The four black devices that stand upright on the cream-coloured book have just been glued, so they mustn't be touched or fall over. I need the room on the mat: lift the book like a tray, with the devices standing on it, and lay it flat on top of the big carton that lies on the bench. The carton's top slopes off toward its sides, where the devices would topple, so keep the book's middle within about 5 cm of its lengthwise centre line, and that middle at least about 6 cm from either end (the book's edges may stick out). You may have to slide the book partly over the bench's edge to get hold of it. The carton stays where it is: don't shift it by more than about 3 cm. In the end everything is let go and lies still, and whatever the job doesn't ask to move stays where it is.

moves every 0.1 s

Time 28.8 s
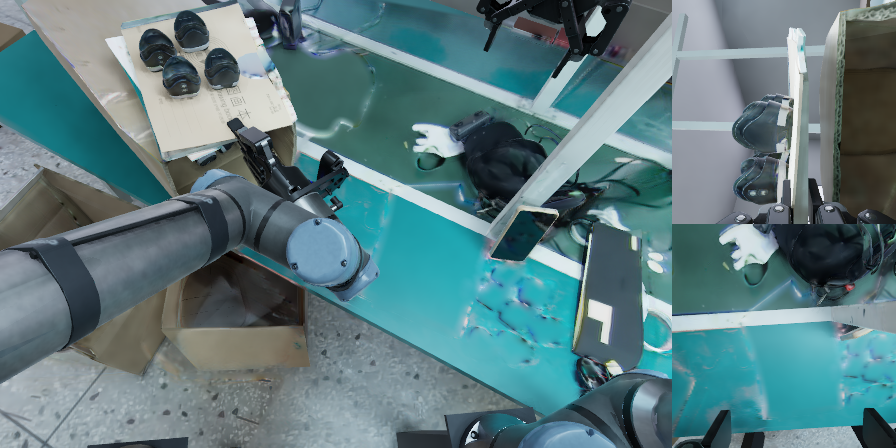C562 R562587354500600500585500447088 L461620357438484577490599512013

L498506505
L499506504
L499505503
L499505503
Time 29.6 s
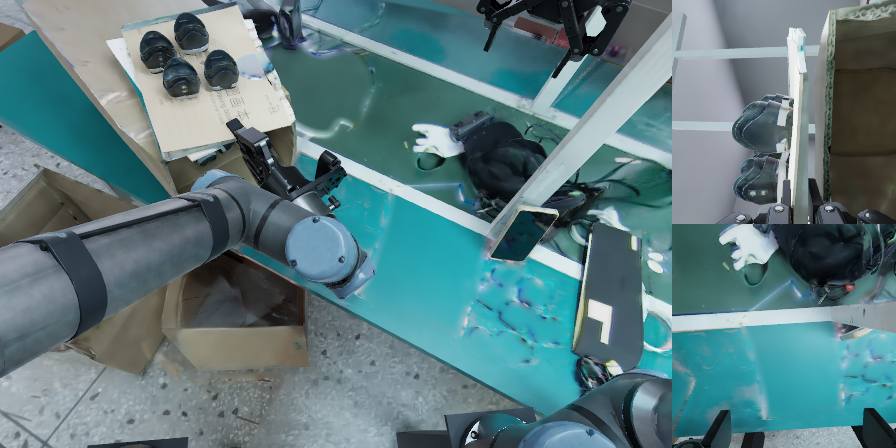C562 R562587354500600500585500447088 L460622359438484576490599512013

L500505501
L500505501
L500506501
L500506501
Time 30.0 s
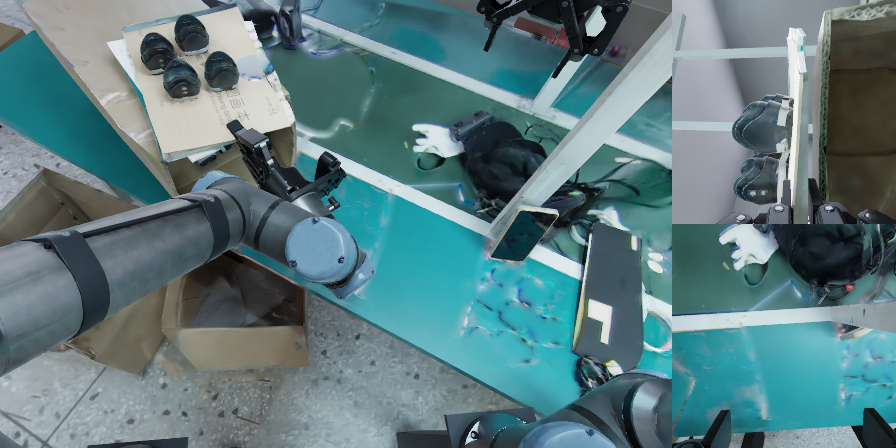C562 R562587354500600500585500447088 L460623359438484576490599512013

L500506501
L500506501
L500506501
L500504501
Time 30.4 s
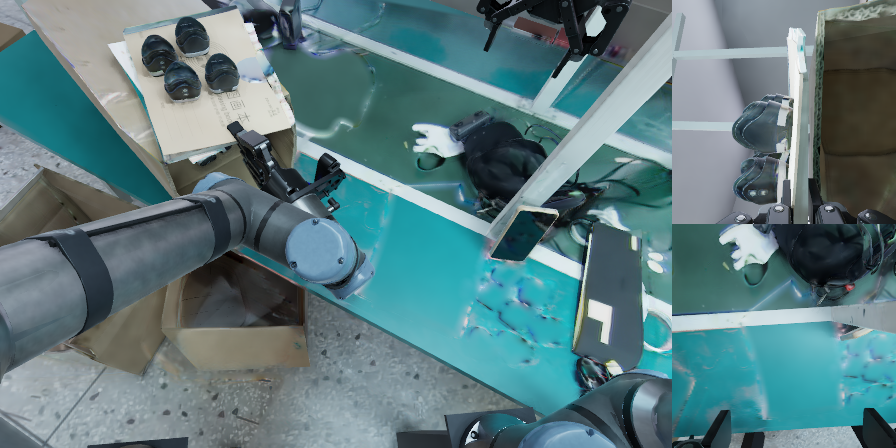C562 R562587354500600500585500447088 L460624359438484576490599512013

L500503500
L500502500
L500502500
hold
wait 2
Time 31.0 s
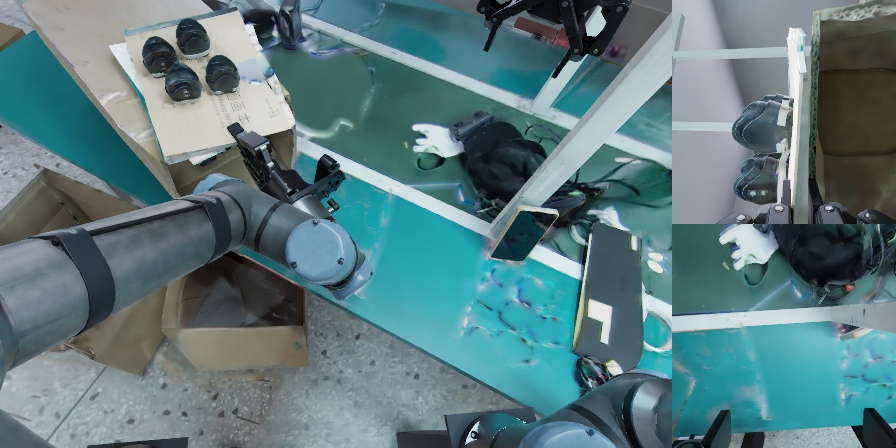C562 R562587354500600500585500447088 L460625359438484577490599512013

hold
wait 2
L500500500500499500514
L500500500500499500514
L500500500500499500529
